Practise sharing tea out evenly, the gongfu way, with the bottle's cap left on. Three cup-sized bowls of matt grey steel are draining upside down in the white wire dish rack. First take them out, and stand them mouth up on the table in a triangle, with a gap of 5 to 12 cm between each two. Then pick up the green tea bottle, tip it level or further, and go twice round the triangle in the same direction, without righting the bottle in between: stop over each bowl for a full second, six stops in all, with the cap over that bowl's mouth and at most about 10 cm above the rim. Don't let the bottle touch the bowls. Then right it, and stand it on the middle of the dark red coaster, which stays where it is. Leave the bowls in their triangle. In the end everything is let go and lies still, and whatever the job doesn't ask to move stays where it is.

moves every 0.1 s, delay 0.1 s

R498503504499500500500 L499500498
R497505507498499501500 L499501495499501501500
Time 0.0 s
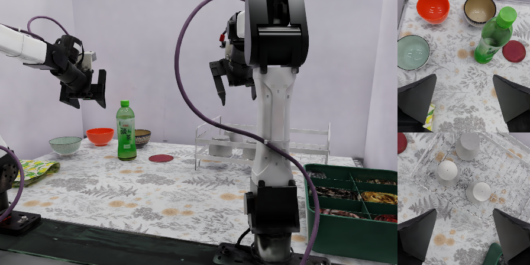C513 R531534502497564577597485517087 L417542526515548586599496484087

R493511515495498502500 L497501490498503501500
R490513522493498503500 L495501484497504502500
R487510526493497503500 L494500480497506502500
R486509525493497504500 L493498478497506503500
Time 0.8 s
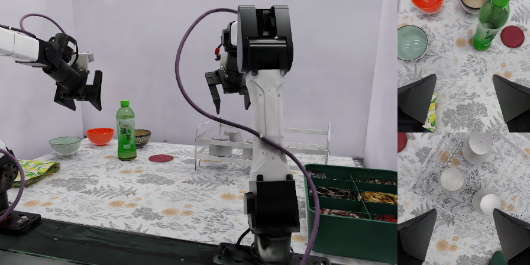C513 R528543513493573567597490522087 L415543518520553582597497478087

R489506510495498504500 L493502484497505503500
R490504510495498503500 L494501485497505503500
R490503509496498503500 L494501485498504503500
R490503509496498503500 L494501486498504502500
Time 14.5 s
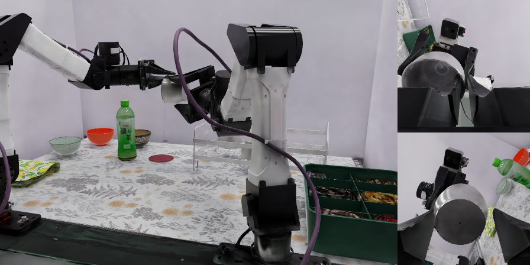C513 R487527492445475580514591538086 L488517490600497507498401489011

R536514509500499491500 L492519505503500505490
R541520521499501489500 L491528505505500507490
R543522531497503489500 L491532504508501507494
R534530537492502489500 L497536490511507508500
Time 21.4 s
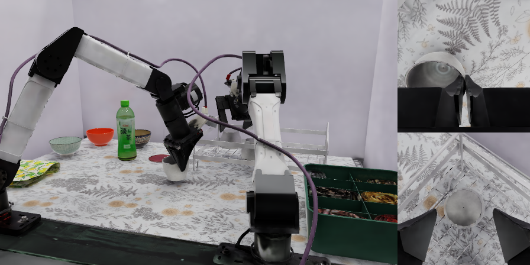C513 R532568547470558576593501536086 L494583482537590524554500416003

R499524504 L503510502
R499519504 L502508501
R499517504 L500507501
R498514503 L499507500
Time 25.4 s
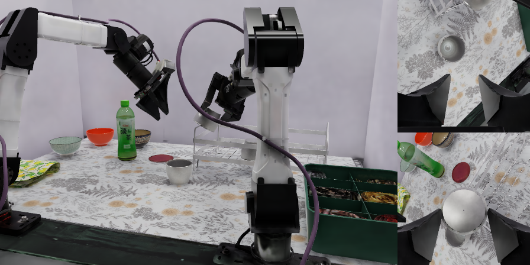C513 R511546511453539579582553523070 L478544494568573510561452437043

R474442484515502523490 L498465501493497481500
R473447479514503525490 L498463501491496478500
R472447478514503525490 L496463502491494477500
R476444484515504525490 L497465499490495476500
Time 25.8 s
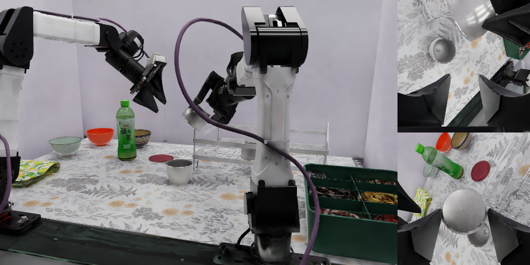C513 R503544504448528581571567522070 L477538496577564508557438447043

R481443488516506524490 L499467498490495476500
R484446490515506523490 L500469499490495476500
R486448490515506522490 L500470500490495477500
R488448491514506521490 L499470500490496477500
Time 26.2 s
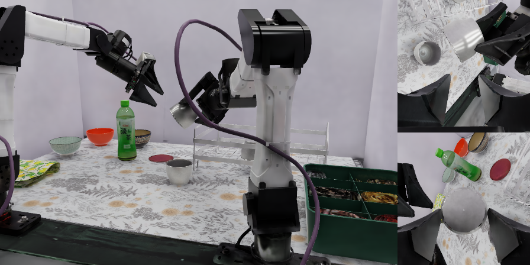C513 R496542500448517584559578521070 L476533497586550508549422461043

R490448492515506521490 L499469500491496477500
R491448492515506520490 L498470499491495477500
R492450492515506520490 L497470498492495477500
R494452492514506520490 L496469498492495476500
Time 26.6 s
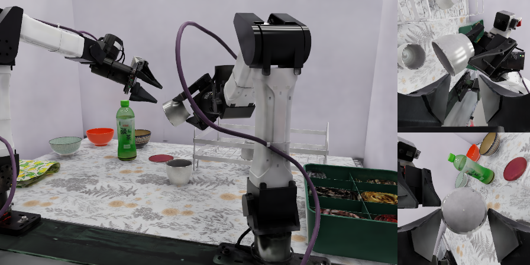C513 R491540497450507587547586520070 L475530498593536509537410476043

R494453493514506521490 L495467500493495476500
R495455494514506521490 L494468500493495477500
R496458495513506521490 L494469500494495478500
R498463497512505518490 L494471498496496482500
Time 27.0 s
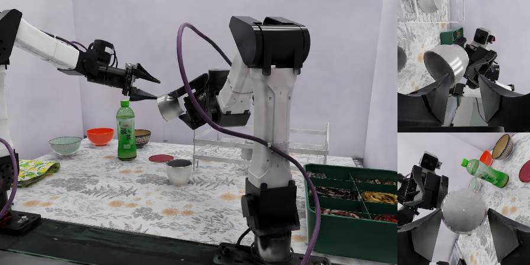C513 R487536495454496589535591523070 L475527499597521513522403491043

R499467497510505519490 L494472497497496483500
R499468497510505520490 L493472497498496484500
R499469496510505518490 L493476496499496486500
R500469496510504517490 L493479497500496488500
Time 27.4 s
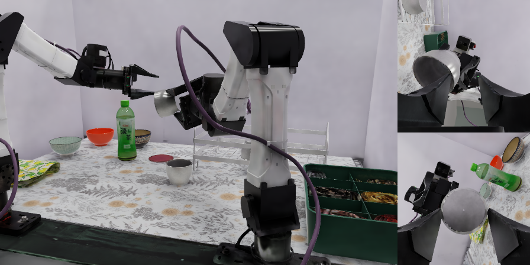C513 R485535494459488590524594524070 L474524500598509516509400501043

R502469496510504516490 L493481498501496489500
R504470497510503513490 L493483498503497491500
R504472497509502510490 L493485498504497494500
R505472497508502507490 L494488498504497496500
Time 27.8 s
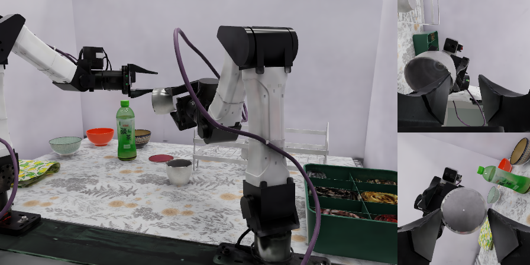C513 R484534494463482591516595525070 L474521500599503517502400505043

R504473497507501506490 L494490498504497497500
R504475497507501505490 L494491498504498497500
R503475496507500505490 L494491498505498497500
R502477496506500504490 L495492498505498497500
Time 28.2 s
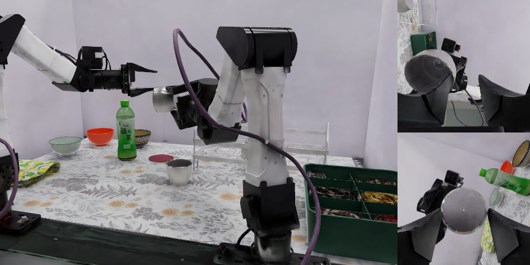C513 R485533494465480591514595527070 L473520499599501517501400505043

R502480497505500503490 L497495499503498498500
R502484498504500502490 L499498500
R501486498504500502490
R501490499 L501502501
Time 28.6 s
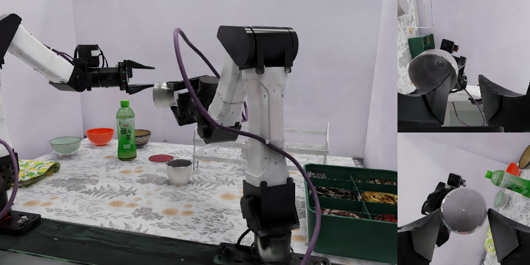C513 R485528493465475590511595530070 L472518499598498519498400500043

R500495501 L501503501
R500498501 L501503500
L501502500
L501502500
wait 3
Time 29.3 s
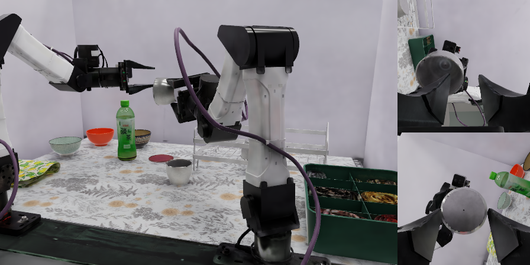C513 R485527493466473590510594532070 L472518499598498519498400501043

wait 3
L503502498
L506502497
L513501494
L518501492
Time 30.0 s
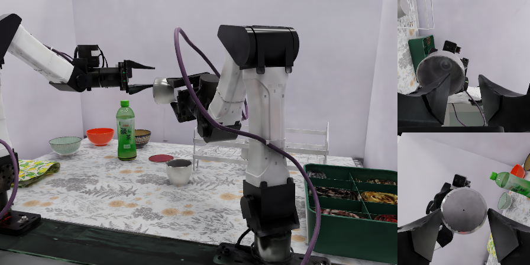C513 R485527493466473590510594532070 L473518499598498520498400501043

L521501492
L521500494
L516500498
L513500501
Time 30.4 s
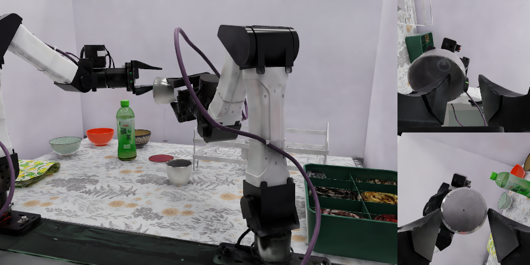C513 R485527493466473590510594532070 L479518495598499518498400502043

L509499504
L506499505
L504498504501499500460
L504496504502500500460
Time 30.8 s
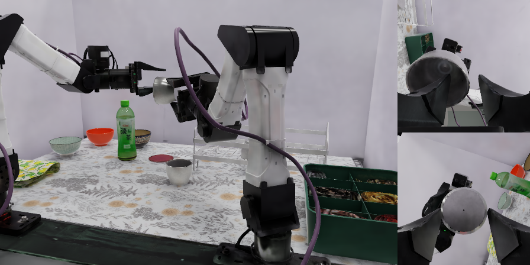C513 R485527493466473590510594532070 L481519495598499519499400503031

L503496503502500500470
L503497502
L503497501
L503497501
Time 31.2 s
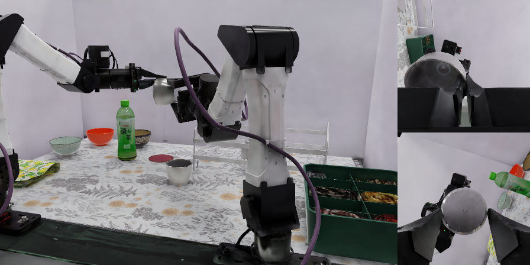C513 R485527494466474590510595531070 L481519495598499520499400501004

R499499499501499499517 L502497501
R498500499501499499517 L500498502
R498500499500499499517 L500498501
R498501499 L500497500
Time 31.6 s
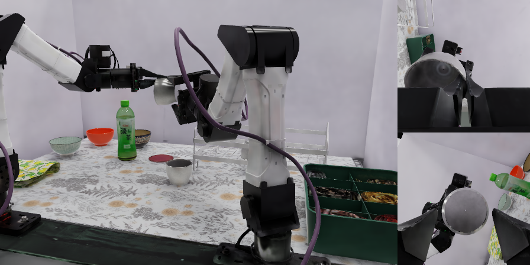C513 R486527494467473591510595531085 L481519496598500519500400502004

R499502500 L500496500
R499503500 L500496500
R499503500 L500496499
R505503498 L498497500
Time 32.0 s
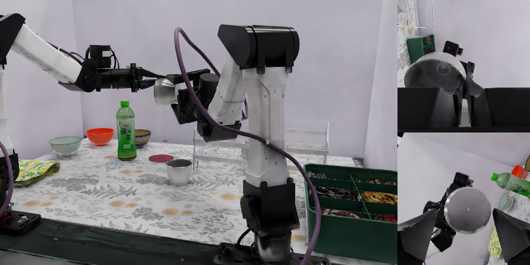C513 R485526494466473590510594532086 L481519496598500520500400502004

R511503497 L496497500
R524507497498500497500 L491502502502500500497
R538512498496500495500 L487507502503501502497
R533514499496501496500 L488507502503501502497
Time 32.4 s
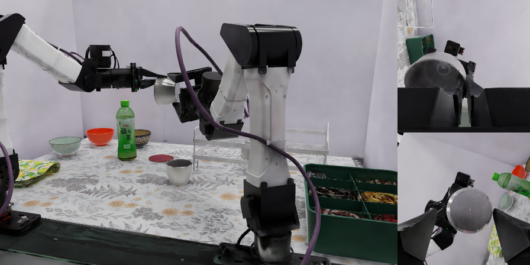C513 R488525493465472589511594533086 L481519496598500520499400502004

R531524503492499493500 L486518502505501505497
R527533508489497490500 L486527499507502508497
R530538510486497488500 L485534498507502510497
R538537515485499486500 L484544499507502513497
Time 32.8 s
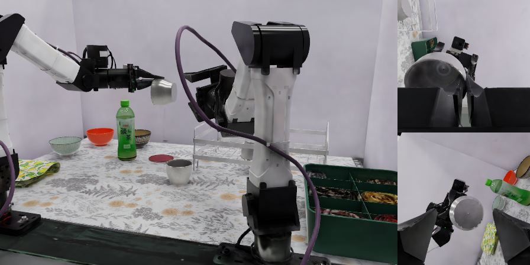C513 R499526495464476590517594531086 L478520499598501521502400497004

R535533515485497485500 L484552498507502515497
R529526515487496485500 L486553497507502515497
R532526515486496484500 L486556497508502517497
R533530514484496482500 L486557497508503519497
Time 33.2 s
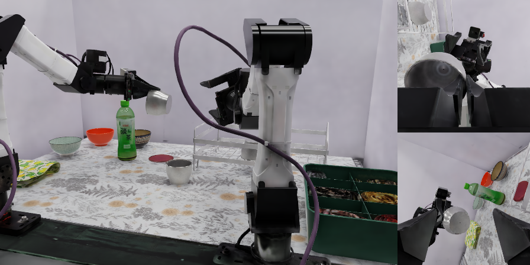C513 R513532501462491592531593521086 L475530500597511522514402488004

R528530511484497485500 L487551498507502517497
R531533511482498484500 L486553499507502519497
R532537511480498482500 L486553501508501520497
R536538513478498480500 L486552503509501522497
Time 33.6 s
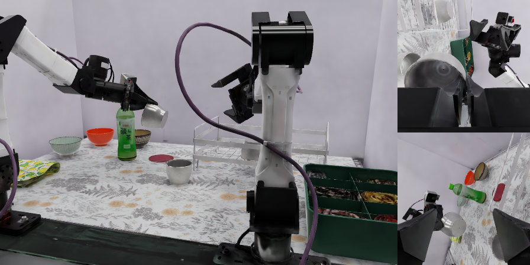C513 R521533505461504592544589515086 L473540500595522522526406480004

R539541514477499479500 L486550504509501524497
R536548510474499479500 L488544505510502524497
R533553507472500479500 L489538505511503524497
R530553503472500479500 L491534503511504524497
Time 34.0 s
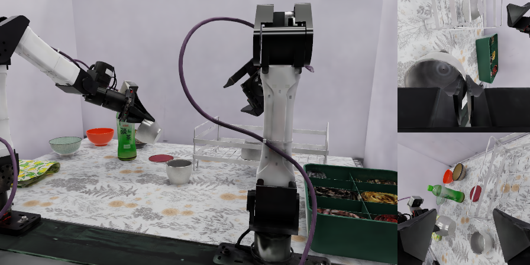C513 R532534511464523590562578506086 L470551502589539525545415473004

R530551501473501479500 L491533501510504525497
R529551499473502479500 L492532500509505525497
R529550498473503479500 L491530501508504524497
R527549497474504480500 L490528501508504524497
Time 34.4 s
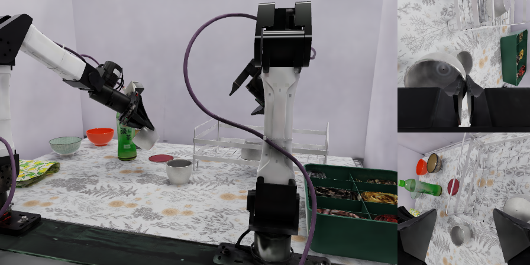C513 R538539514469543584577564496086 L469558504579554528561429464004

R524548495475504480500 L489526501507504524497
R520547494476504481500 L490524501507505524497
R517545493476503481500 L490522501506505523497
R512543493477503482500 L489522501506505524497
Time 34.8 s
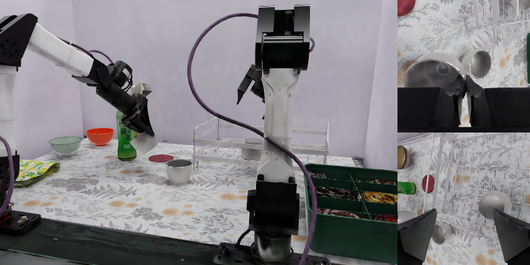C513 R545544515481560577587547485086 L469563506568567530572446457004

R511542492478503483500 L488521500506505524497
R511541491479503483500 L487520501506506525497
R511541491479504483500 L487519502506506525497
R510539491480504484500 L486519502506506525497
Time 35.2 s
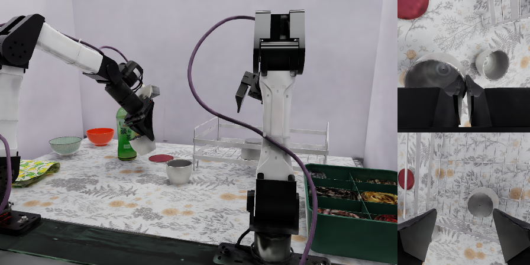C513 R546549516491572569593530480086 L468566507555577533579465450004

R509537491481504485500 L485518501505506524497
R508534490483504488500 L485516499503505520497
R509532490484504488500 L485514500503505519497
R508532490484504488500 L485513500503505519497
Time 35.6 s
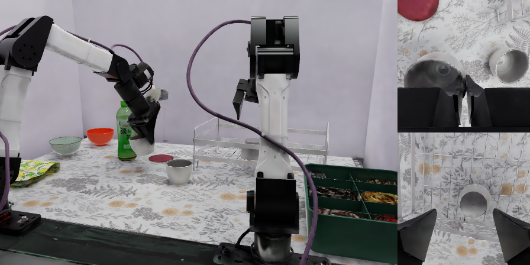C513 R546553516501579561596517477086 L467569509542583536581483445004

R507529491486503489500 L487512499502504516497
R506528492487503491500 L488511498501504514497
R506527491488503492500 L488510497501504512497
R507524492490503493500 L489508497500503510497
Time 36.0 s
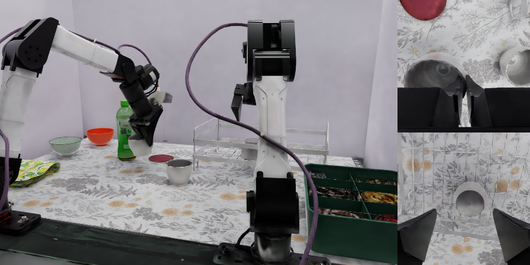C513 R546555515507583556597508476086 L466571510533586538581494442004

R507522492491503495500 L491506497499503507497
R506522493492503496500 L493506496499502506497
R506521493492503497500 L493506496498502505497
R505521494492503497500 L493506496498502504497
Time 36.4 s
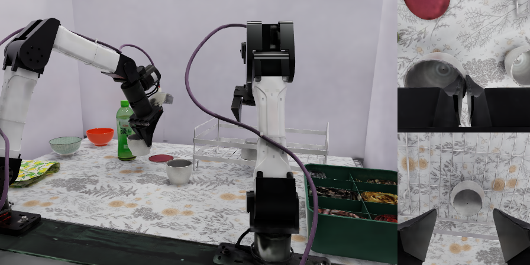C513 R547556515510583554597504476086 L465572510530587539581498441004

R504519495493503498500 L494505496498502503497
R502513496495502499500 L496503497
R501504497 L498502497
R500498499 L499502498
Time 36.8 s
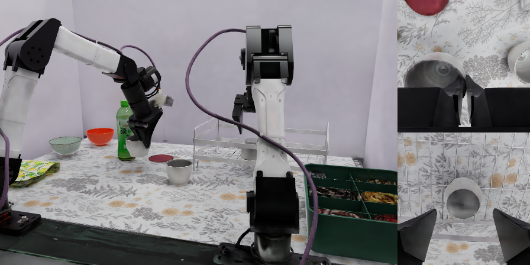C513 R548562513513587548597500474086 L464573509528589537580500440004

R500496501
R499496501
R499496501
R499497501
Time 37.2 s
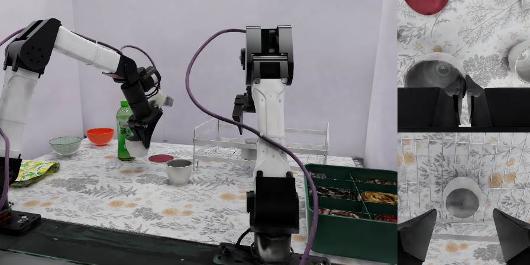C513 R548562513513587548597500474086 L464573509528589537580500440004

R499497501
R499497501
R499498501
hold
hold
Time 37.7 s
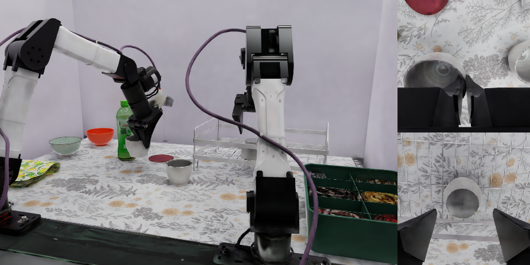C513 R548562513513587548596500473086 L464573509528589537580500440004

hold
R499503499 L500504499
R498507499 L500507500
R497515498 L501515501
R495523498 L502521503
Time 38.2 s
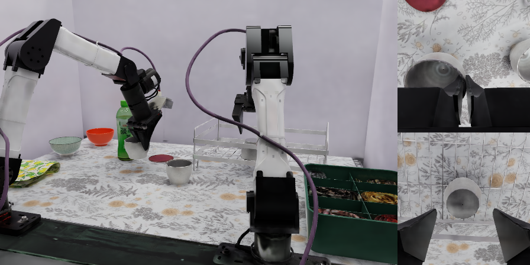C513 R548562513513587548596500473086 L463574508527589536580500440004

R496526498 L503525503
R498522501 L504527504
R500518504504500499500 L505523505
R501515504505500499500 L506517506
